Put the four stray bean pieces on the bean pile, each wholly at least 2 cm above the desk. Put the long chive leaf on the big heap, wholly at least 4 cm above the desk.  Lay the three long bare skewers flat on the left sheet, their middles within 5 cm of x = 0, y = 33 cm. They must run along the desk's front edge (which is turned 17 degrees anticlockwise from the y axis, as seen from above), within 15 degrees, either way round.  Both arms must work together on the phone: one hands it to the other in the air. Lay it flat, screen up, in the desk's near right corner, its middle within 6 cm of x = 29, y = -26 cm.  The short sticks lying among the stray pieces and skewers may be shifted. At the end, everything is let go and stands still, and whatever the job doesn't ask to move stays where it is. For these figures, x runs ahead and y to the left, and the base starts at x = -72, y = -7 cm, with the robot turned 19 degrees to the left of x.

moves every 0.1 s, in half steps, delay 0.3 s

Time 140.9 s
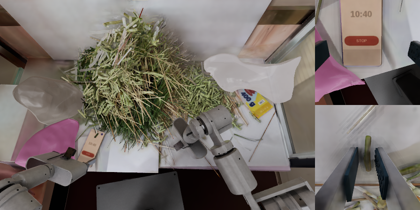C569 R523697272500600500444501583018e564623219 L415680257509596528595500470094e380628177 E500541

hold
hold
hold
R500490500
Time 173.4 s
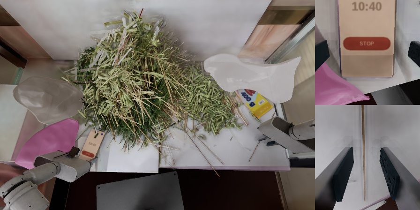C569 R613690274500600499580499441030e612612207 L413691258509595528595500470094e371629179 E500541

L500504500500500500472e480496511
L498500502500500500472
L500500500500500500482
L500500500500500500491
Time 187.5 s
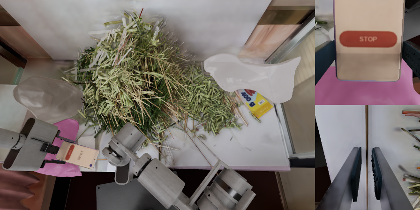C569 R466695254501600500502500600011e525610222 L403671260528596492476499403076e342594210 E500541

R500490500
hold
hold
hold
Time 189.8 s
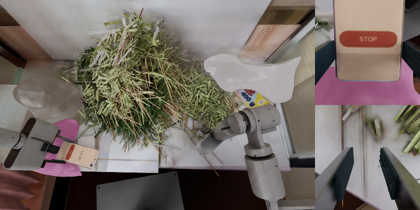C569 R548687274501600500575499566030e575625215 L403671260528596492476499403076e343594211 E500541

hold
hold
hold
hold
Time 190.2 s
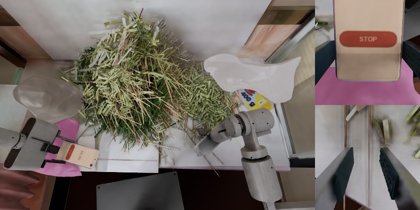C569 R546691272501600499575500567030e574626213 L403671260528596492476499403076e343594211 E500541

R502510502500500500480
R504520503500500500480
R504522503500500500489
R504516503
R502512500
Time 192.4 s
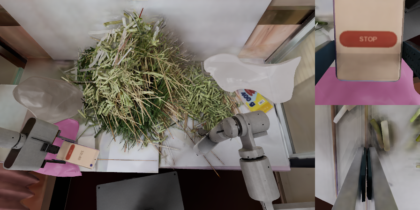C569 R547697274501600500575500566001e574626212 L403671260528596492476499403076e343594211 E500541

R495476495
R491476492
R490476490
R495486495
hold
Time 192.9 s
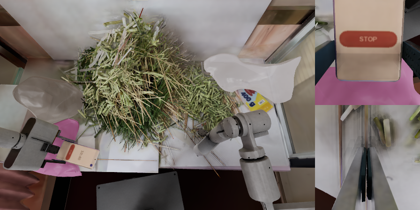C569 R547694272501600499575500566001e573626212 L403671260528596492476499403076e343594211 E500541

hold
hold
hold
hold
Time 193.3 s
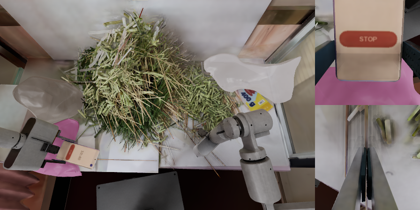C569 R546691272501600500575499567001e573626212 L403671260528596492476499403076e343594211 E500541

hold
hold
hold
hold
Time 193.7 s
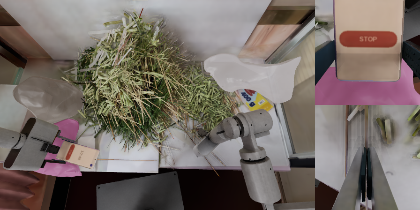C569 R546691272501600500575499567001e573626212 L403671260528596492476499403076e343594211 E500541

R467492492495486503500e485494514
R398472478484454509500e455478547
R359452469478432510500e433460570
R392452477485444507500e443462557
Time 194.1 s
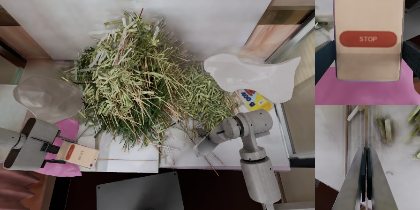C569 R545691272501600499574500568001e572625214 L403671260528596492476499403076e343594211 E500541

R455476490495476503500e476482524
R490496498
hold
hold
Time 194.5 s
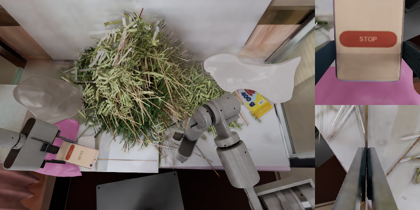C569 R521683267497599487543514589001e562620224 L403671260528596492476499403076e342594210 E500541

hold
R484502499e489498504
R441512498500494502500e460492507
R387522496499484506500e427484511
R344522489501476506500e398472514
R323518481508470503500e382460512
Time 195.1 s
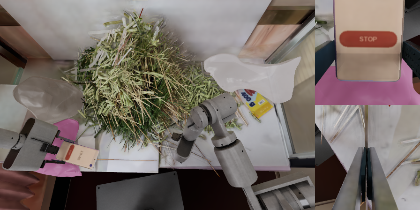C569 R519684266498599486542514590001e559619224 L403671260528596492476499403076e342594210 E500541

R324514475512466500500e379452505
R340506474514466498500e384444500
R364498476516468499500e400446493
R401496483517474497500e424454491
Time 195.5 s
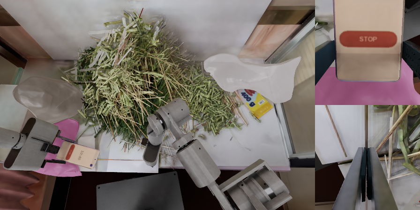C569 R487689263497599488524512596001e540613226 L403671260528596492476499403076e343594211 E500541

R443496490511484498500e453470492
R478496498504492499500e482488497
R496498499
hold
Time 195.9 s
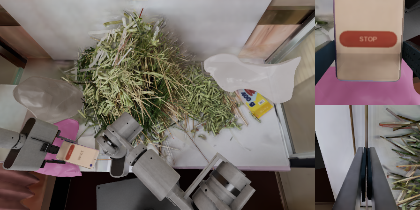C569 R462690258500600498504502600001e521604225 L403671260528596492476499403076e342594210 E500541

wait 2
R500512500
R500524500
R500528500
R500524500
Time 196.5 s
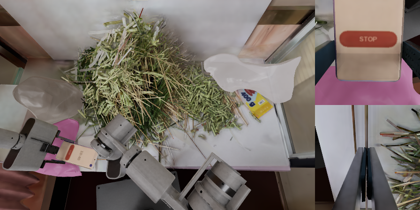C569 R460690258501600499502500600001e519602225 L403671260528596492476499403076e342594210 E500541

R500516500
R498512500
R498506500500500500514
R500502500500500500510
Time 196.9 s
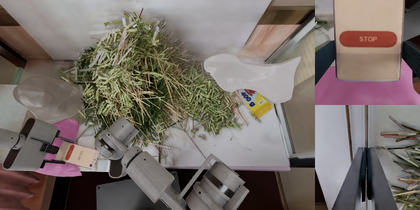C569 R461695259501600500502500600001e518602225 L403671260528596492476499403076e342594210 E500541

hold
hold
hold
hold
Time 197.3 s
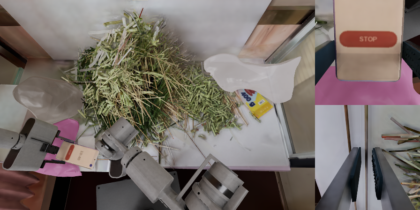C569 R460696258501600500502500600012e517602224 L403671260528596492476499403076e342594210 E500541

hold
R500488500
R500476500
R500472498500500500519
R500472498500500500519
R500472500500500500510e512494514
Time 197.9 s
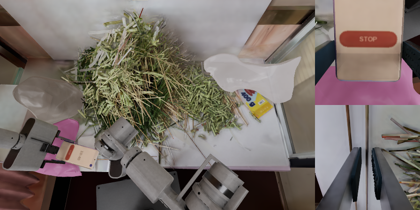C569 R460694259501600500501500600011e518602225 L403671260528596492476499403076e342594210 E500541

R502472500e511492516
R502474502
R500488500
hold
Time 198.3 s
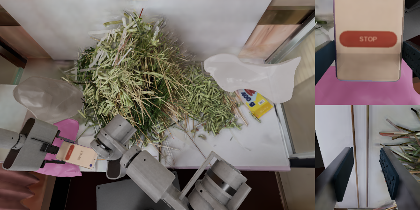C569 R460689258501600500501500600030e519602226 L403671260528596492476499403076e342594210 E500541

hold
hold
R508502503498502502500e508506501
R527504509493504505500e526520503
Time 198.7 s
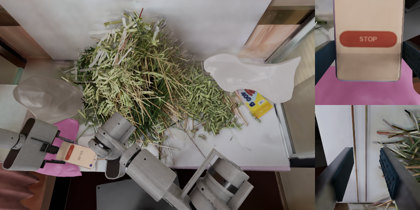C569 R460686259501600500501500600030e521602227 L403671260528596492476499403076e342594210 E500541

R557510520489508506500e548536503
R591514535488512508500e569550498
R629516550490516508500e589558493
R668518561495518505500e604560488
R700514564500520500500e611554483
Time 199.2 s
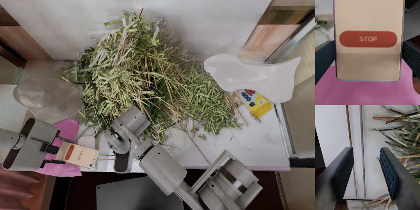C569 R468687262496600494505506600030e528606227 L403671260528596492476499403076e342594210 E500541

R719506558503520494500e610546477
R721498546506518491500e606536474
R702490530508516489500e594528474
R660486516508510489500e573518477
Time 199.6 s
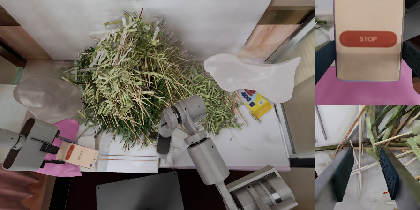C569 R504689274493599493517508598030e548618224 L403671260528596492476499403076e342594210 E500541

R596490507506506491500e543508485
R536496500e515502495
R506500499
hold
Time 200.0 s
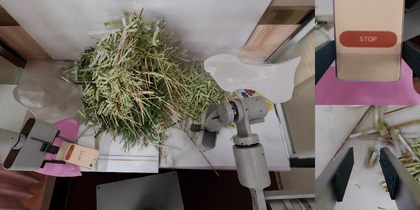C569 R543687281500600499527500596030e566623220 L403671260528596492476499403076e342594210 E500541

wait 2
R498508502500506500500e494500501
R491526505500518500500e482504497
R487530504500520500500e478504496
R492516501500510500500e488502498
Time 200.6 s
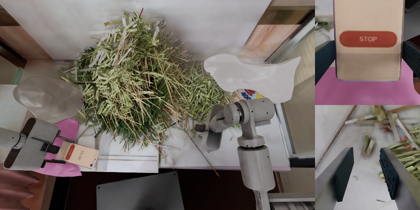C569 R545687280501600500528500596030e567623219 L403671260528596492476499403076e343594211 E500541

hold
hold
hold
hold
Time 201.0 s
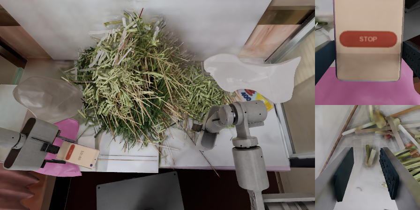C569 R543691281501600500537500593030e565624218 L403671260528596492476499403076e343594211 E500541

R502510500500500500484
R502520502500500500484
R502520502498500500492
R502514502
R500512500
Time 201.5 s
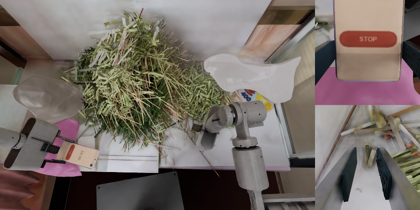C569 R543692281501600500538500593020e565624218 L403671260528596492476499403076e343594211 E500541

R500512500
R500510500
R500506500
hold
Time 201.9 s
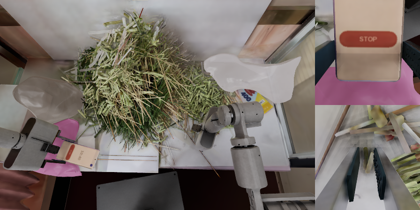C569 R544696281501600499538500592016e564624218 L403671260528596492476499403076e343594211 E500541

R500502500
R500504500
hold
R500502500502500500485
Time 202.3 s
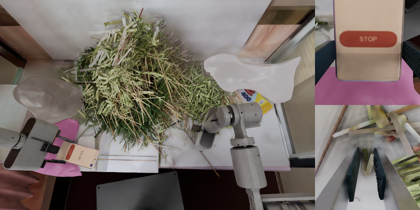C569 R544697281501600499538500592016e564624218 L403671260528596492476499403076e343594211 E500541

R500500500500500500485
R500500500500500500495
hold
hold
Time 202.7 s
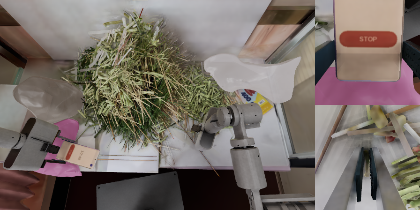C569 R544697282501600500538500593006e564625217 L403671260528596492476499403076e343594211 E500541

R500490500
R500480500
R500474500
R500472500
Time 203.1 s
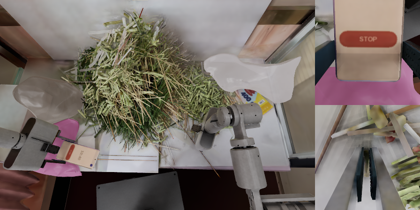C569 R544697281501600500538500593006e564625217 L403671260528596492476499403076e343594211 E500541

R500476502
R500488502
hold
hold
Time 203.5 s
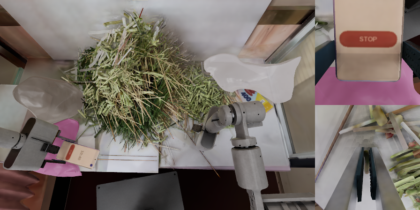C569 R544692281502600499537500593006e564624218 L403671260528596492476499403076e343594211 E500541

hold
R503496519502504502496e499496508
R511484567509516508496e491484527
R519468625520530516496e485468548
R524452665526540523496e478452565
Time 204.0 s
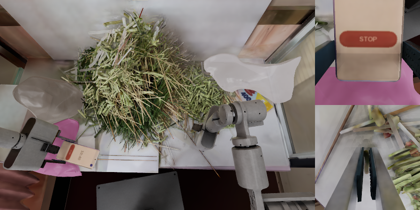C569 R544691282501600500538500593006e564623219 L403671260528596492476499403076e343594211 E500541

R527440681528546527496e476438577
R522430678527548531496e476428579
R513426661525542533496e479426572
R501432634521536530496e483430560
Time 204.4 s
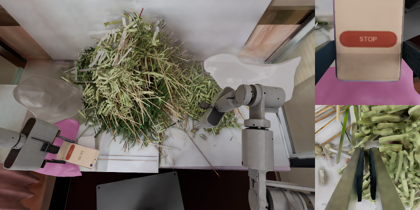C569 R548684309490598515560494580005e561616229 L403671260528596492476499403076e343594211 E500541

R493444600516526525496e487444542
R492464557509514516496e492466525
R496484522505506507496e497488508
R499496506
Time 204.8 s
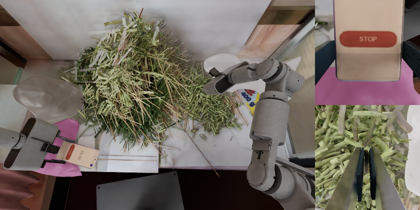C569 R550670340476590536581498559005e557603243 L403671260528596492476499403076e343594211 E500541

hold
hold
hold
hold
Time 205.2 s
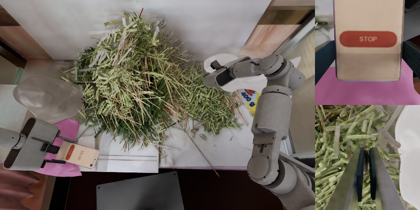C569 R550668345473588540584501555005e557599246 L403671260528596492476499403076e343594211 E500541

R500510500
R500520500
R500522500
R500522500
R500518500
R500516498
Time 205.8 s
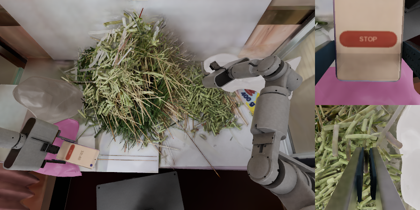C569 R549670345474588540584500555005e557599246 L403671260528596492476499403076e343594211 E500541

R500514500
R500514500
R500512500
R500510500
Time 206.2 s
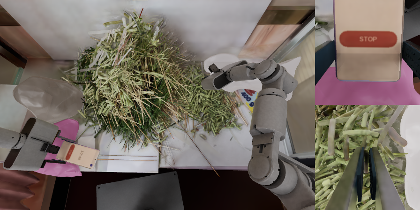C569 R549674345473588540584500555005e557599245 L403671260528596492476499403076e343594211 E500541

R500504500500500500518
R500500500500500500518
R500500500500500500511
hold
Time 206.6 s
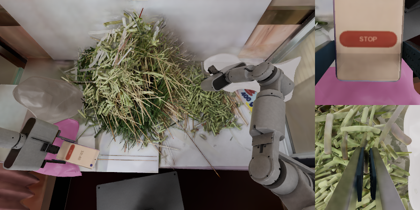C569 R549676345473588540584500555008e557599245 L403671260528596492476499403076e343594211 E500541

hold
hold
R500488500
R500476500
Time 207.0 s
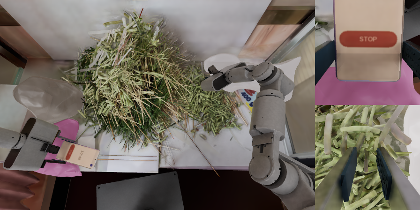C569 R549676345473588540584500555022e557599245 L403671260528596492476499403076e343594211 E500541

R500476500500500500508
R500480500500500500508
R500488500
hold
hold
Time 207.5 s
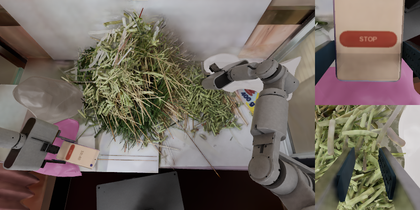C569 R550672345473588540584501555030e557599245 L403671260528596492476499403076e343594211 E500541

hold
R501504494498500498500e500504498
R512512478494502497500e504516489
R520522457491504494500e508532477
R522532435488506490500e510548463
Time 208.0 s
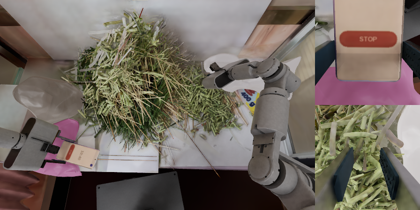C569 R550671345473588540584500555030e557600245 L403671260528596492476499403076e343594211 E500541

R519538414484504487500e517558452
R511540392480502486500e522560443
R500542374478502486500e524562433
R485542357478498484500e525562425
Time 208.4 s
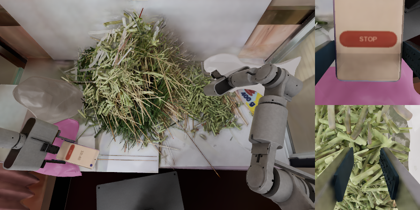C569 R553676334480592534586499552030e559607239 L403671260528596492476499403076e342594210 E500541

R475540343476496486500e528558422
R468538334476494486500e528550422
R468532336478492486500e528544422
R471526343480492488500e525534429
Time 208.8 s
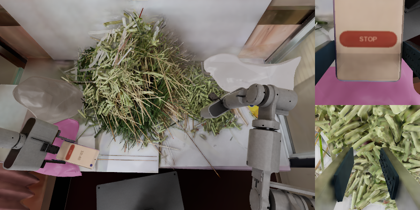C569 R552684307490598519586498551030e564620225 L403671260528596492476499403076e342594210 E500541

R476518362483492491500e523526439
R482512393487494494500e519518452
R493506436492496497500e511510471
R498502475e504504489
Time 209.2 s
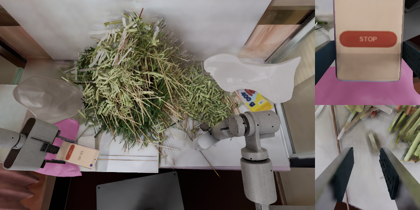C569 R545689274499600504584499555030e569628211 L403671260528596492476499403076e342594210 E500541

R499500496
hold
hold
hold
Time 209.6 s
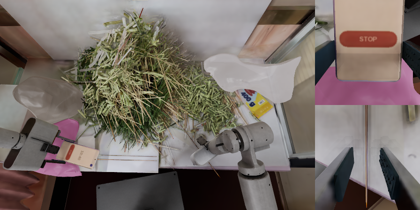C569 R544690263501600500582499557030e571630205 L403671260528596492476499403076e342594210 E500541

R500508500e504500499
R500524500e511500496
R500526500e511500496
R500514500e507500497
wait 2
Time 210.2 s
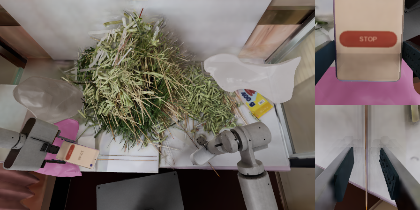C569 R544693263501600500582499557030e572630205 L403671260528596492476499403076e342594210 E500541

hold
hold
R500502500500500500481
R500506498500500500481
R500508500500500500489
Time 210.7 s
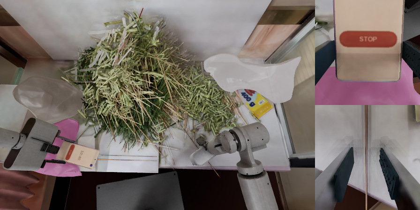C569 R544694263501600500582499557030e572630204 L403671260528596492476499403076e342594210 E500541

R500510500
R500510500
R500508500
R500504500
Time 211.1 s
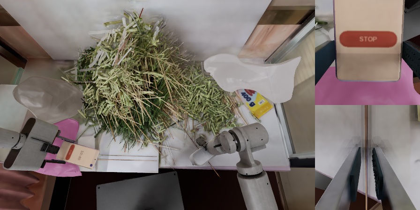C569 R544695263501600500582499557012e573630204 L403671260528596492476499403076e342594210 E500541

R500504500
hold
R500502500
R500502500
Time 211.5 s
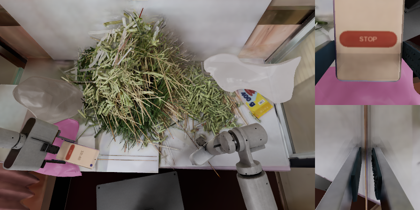C569 R544697263501600500582500557011e573630204 L403671260528596492476499403076e342594210 E500541

R500504500
R500502498500500500489
R500500500500500500489e510496504
Re510496504
hold
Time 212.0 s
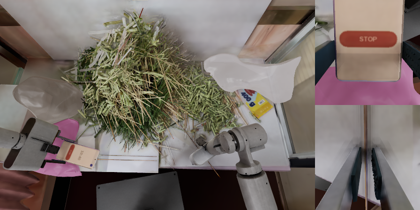C569 R544697263501600500582500557007e573630204 L403671260528596492476499403076e343594211 E500541

hold
hold
R498492500
R498482500
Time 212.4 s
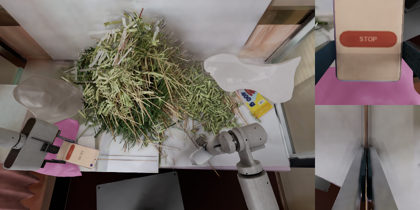C569 R544697263500600500582500557001e574630204 L403671260528596492476499403076e343594211 E500541

R495476495
R491474492
R489476492
R493486495
R498496498
